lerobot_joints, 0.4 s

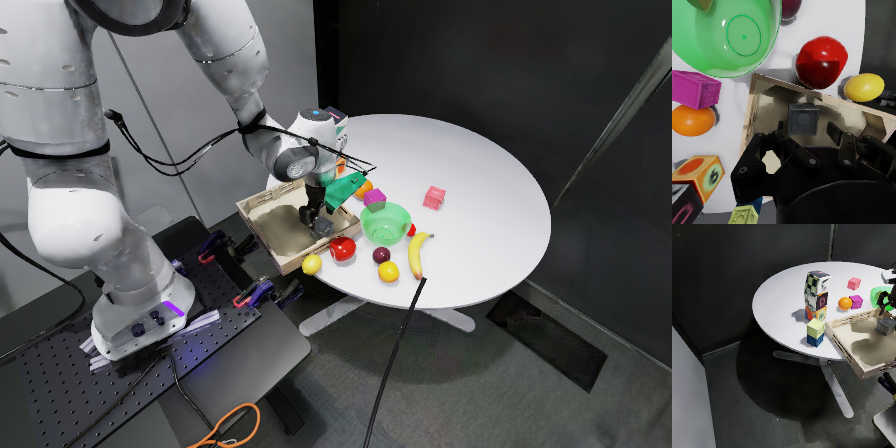R joints -10 19 3 -145 -1 164 -104, 450 -57 74, 0 1 -100, -99 -13 0, 78. Camera 55 -542 758, 46 48 -75, 73 -69 0
{"j1.pos": -10.5, "j2.pos": 18.9, "j3.pos": 2.6, "j4.pos": -145.2, "j5.pos": -1.2, "j6.pos": 164.2, "j7.pos": -103.8, "grip.pos": 89}

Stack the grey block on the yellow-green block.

{"j1.pos": -10.0, "j2.pos": 20.7, "j3.pos": 2.2, "j4.pos": -144.7, "j5.pos": -1.8, "j6.pos": 165.8, "j7.pos": -103.6, "grip.pos": 89}
